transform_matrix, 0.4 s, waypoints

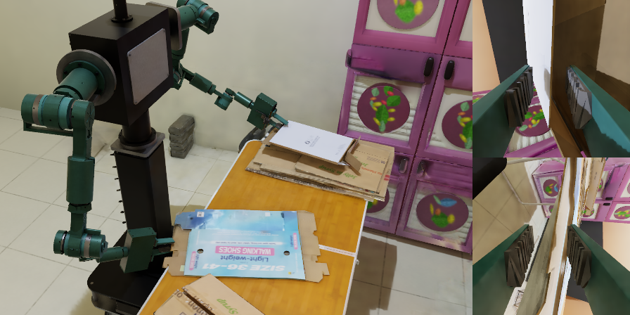R 144 -185 2, 56 76 -33, 20 26 94, 32. L 352 572 122, 93 -15 -34, -34 5 -94, 30. Camera 789 -1239 1211, -29 77 -56, 94 35 0
right matrix: -0.801 0.199 0.564 0.144 0.598 0.262 0.757 -0.185 0.003 0.944 -0.329 0.002; gripper: 0.032
left matrix: -0.161 -0.337 0.928 0.352 -0.987 0.047 -0.154 0.572 0.008 -0.940 -0.340 0.122; gripper: 0.030

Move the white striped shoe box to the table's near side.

right matrix: -0.799 0.172 0.577 0.155 0.602 0.216 0.769 -0.168 0.008 0.961 -0.276 0.007; gripper: 0.000
left matrix: -0.164 -0.329 0.930 0.367 -0.986 0.046 -0.157 0.569 0.009 -0.943 -0.332 0.120; gripper: 0.000
